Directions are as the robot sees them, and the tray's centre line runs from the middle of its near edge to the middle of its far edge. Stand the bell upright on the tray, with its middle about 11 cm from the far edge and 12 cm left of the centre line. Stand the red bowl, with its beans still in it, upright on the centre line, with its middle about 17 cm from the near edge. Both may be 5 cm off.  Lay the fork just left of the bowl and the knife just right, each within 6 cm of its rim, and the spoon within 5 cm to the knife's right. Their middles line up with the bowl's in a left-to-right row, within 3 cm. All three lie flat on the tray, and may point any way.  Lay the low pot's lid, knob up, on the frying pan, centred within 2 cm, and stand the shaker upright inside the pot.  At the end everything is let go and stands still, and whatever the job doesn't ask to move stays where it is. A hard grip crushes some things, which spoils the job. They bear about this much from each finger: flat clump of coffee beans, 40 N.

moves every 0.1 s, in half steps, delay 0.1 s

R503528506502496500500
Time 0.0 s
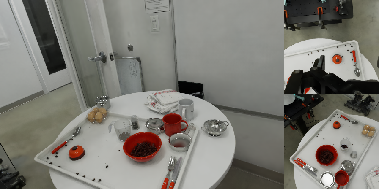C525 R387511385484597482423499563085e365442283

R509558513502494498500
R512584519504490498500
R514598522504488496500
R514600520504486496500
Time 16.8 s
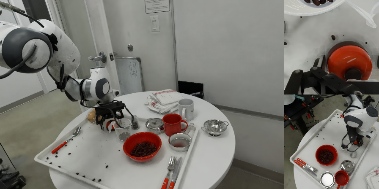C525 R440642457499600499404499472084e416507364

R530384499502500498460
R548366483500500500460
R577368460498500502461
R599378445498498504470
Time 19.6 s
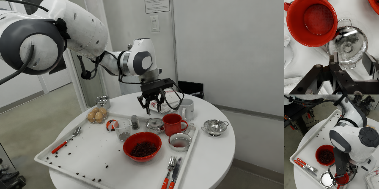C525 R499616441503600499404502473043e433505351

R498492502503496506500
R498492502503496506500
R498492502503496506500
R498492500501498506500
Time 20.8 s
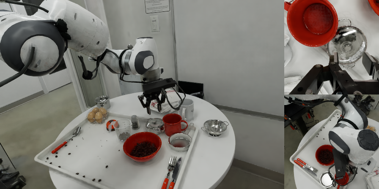C525 R499615441500600500404499471043e434506351

hold
R492520499
R488538497
R490538497
R494544499
R498542504
R502540504
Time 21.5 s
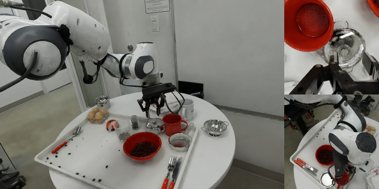C525 R497621440498600498404497471043e434509351

R505528507
R507526507503500494500
R509522509503500494500
R509522507503500494500
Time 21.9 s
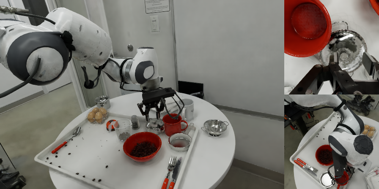C525 R496625439497600499404497472043e434511351

R509522507503500494500
R509518507503500494500
R509518507501498494500
R509518507501498494500
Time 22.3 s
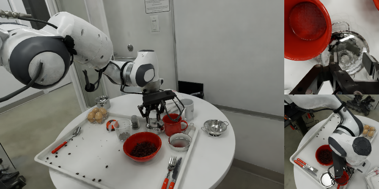C525 R496628439497600499404497472043e434513352

R507514507501498494500
R507510507501498494500
R509506505501498494500
R509502505501498492500
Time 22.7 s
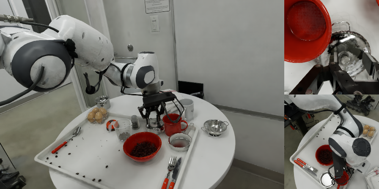C525 R496629440497600499404497472043e434515352

R509502505501498492500
R509502505501498494500
R508502501
R506502499
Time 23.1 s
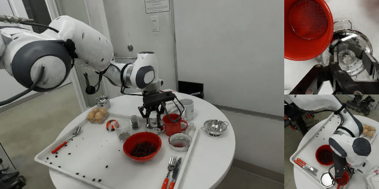C525 R497629440498600500404498472043e434515352

R506502499
R504502498
hold
hold
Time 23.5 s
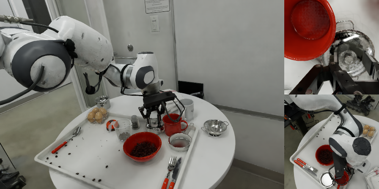C525 R497630440499600500404499471043e434515352

hold
hold
R500500500500502500460
R500498500500502500460
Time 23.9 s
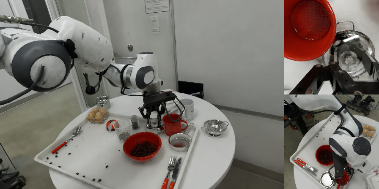C525 R498630440500600500404500471039e434515352

R498500500500502500460
R496502498500502500469
R494504495500502500478
R494506495500502500485
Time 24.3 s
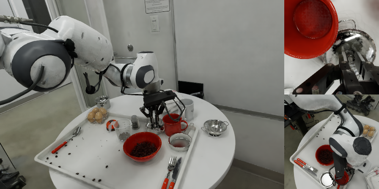C525 R498629441500600500404500471015e434515352

R488480497500502500485
R484456500500502500485
R482430500
R486408498
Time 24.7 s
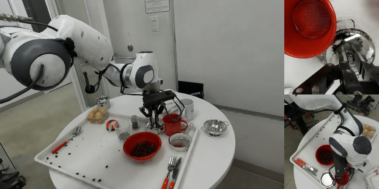C525 R497628441500600500404500472015e434513352

R488416499
R487438492
R485462488
R485478486495500506490
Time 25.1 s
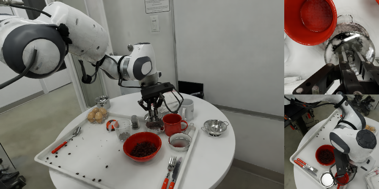C525 R497619442502600501404502472015e433507352

R487482488497500506490
R491480491
R493480493
R494482495
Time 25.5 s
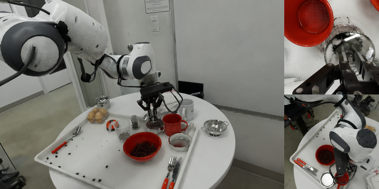C525 R497619441501600500404501472015e433506351

R494488497
R496496500
R496502502
R498504504
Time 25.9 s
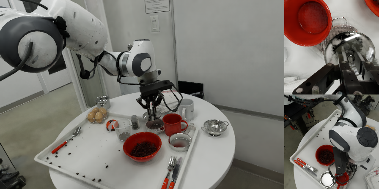C525 R496617441500600500404500472015e433504351

R500504504
R502502504
R502502504
R502502504
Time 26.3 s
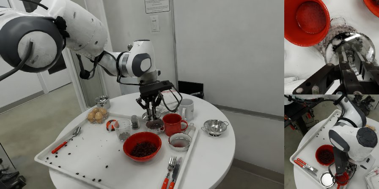C525 R495617441499600500404499472015e433504351

R504502502
R504502502
R504502502
R493502475
R482502448
R480500443
R475494423
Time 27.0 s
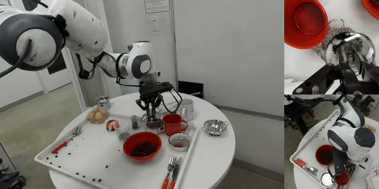C525 R494619437499600500404499472015e434501349

R470488410
R463486397
R467486416
R480484411
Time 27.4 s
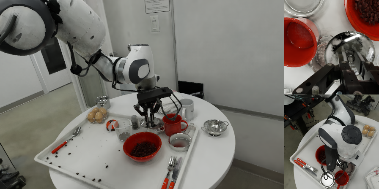C525 R492619427498600500404498472015e435492344

R491484406
R500486397
R525490402
R548494411
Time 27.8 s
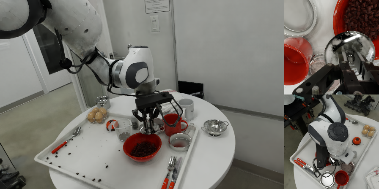C525 R492618414498600500404498472015e435486338

R565496425
R578504450
R586510473
R593518494
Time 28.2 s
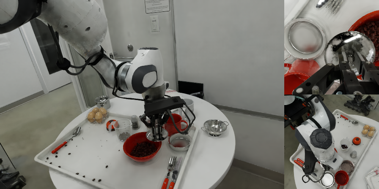C525 R503618404499600500404499472015e438485334

R570520508
R573528516
R576532519
R580532521
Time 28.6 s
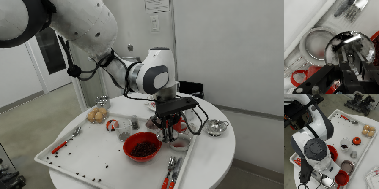C525 R512620404499600500404500472015e442491333

R568528518
R554536520
R540540521
R530542521
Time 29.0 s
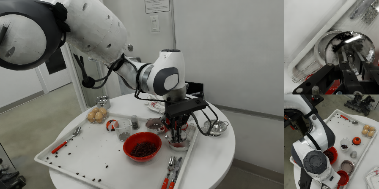C525 R520624405499600501404500472015e444499335

R522538521
R516534520
R512528517
R511526513
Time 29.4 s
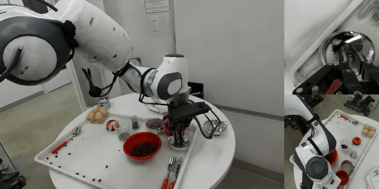C525 R522628407499600501404499472015e445505336

R509524511
R509526509
R507522507
R507516505
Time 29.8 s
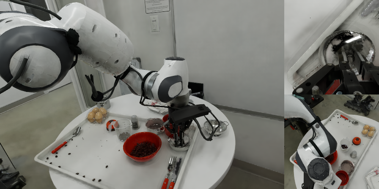C525 R522631407499600501404499472015e445508336

R507510505
R507506505
R507506505
R506508503
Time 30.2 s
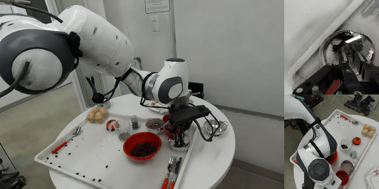C525 R522631408499600501404499472015e445509337

R506508503
R504506502
R502506500
R502504498
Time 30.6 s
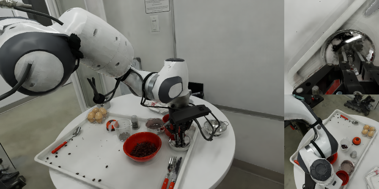C525 R523632408500600500404500471015e445510338

hold
hold
hold
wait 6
R500502498500500500514
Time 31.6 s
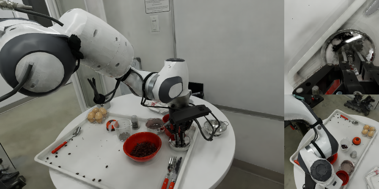C525 R523632408500600500404500471015e445511338

R500502498500500500513
R500502498500500500513
R498500502500500500506
R496470504
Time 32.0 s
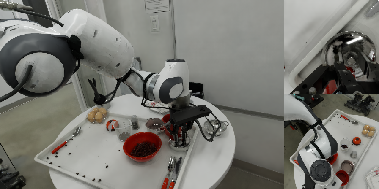C525 R523632408500600500404500472028e445511338

R493440505
R482406516
R467378526
R439382539500502502531
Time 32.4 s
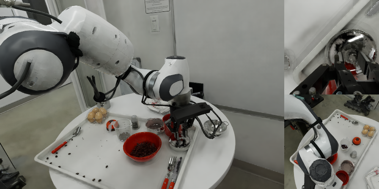C525 R524626410501600501404501471028e444508338

R418398547498504504531
R406418548496506504528
R402438549496506504520
R402450551496506502511
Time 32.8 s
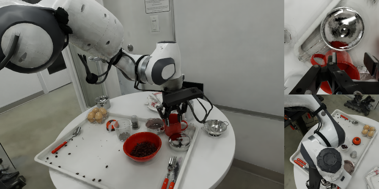C525 R516616419501600502404501472056e441500340

R404456549496508502500
R406460550496508502500
R408464552498508502500
R410468552498508502500
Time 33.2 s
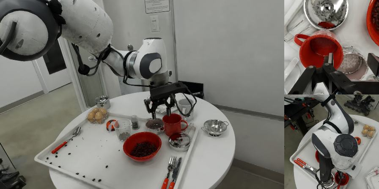C525 R504614428500600501404500473058e436496344

R410472552498508500500
R409476554498508500500
R411480554498508500500
R413484557498508500500
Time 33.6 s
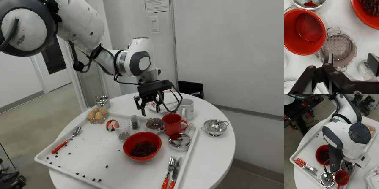C525 R492614437499600500403500475058e432495348

R419488553498508500500
R428492546498506500500
R441494538498506500500
R452496531498506498500
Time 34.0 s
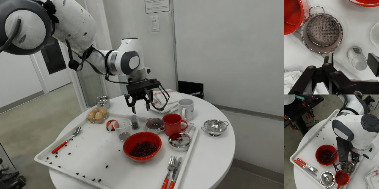C525 R481614445499600500403499476058e428496352

R463494526498506498500
R471494525500506498500
R479492522500506498500
R483490522
